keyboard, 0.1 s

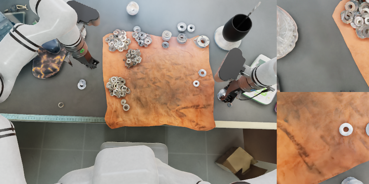R 326 675 149, 0 100 0, 50 0 87, 37. L -165 682 253, 1 100 0, 91 0 -42, 10. Camera 716, 2 98 22, 100 -2 0

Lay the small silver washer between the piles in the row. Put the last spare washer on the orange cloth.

R> a8 x4 L> a11 f1 s9 x10
